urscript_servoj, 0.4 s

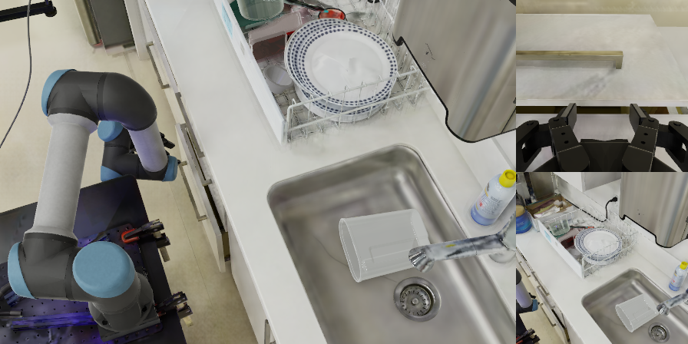R joints -115 -12 96 -191 -122 241, 254 554 -374, 59 0 -81, 0 100 0, 60. Camera 132 -587 1419, 17 47 -86, 94 -34 0
servoj([-2.0019, -0.2029, 1.6774, -3.3375, -2.1304, 4.2000])
rq_move(76)

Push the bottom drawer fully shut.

servoj([-1.9934, -0.1315, 1.6187, -3.3490, -2.1408, 4.2067])
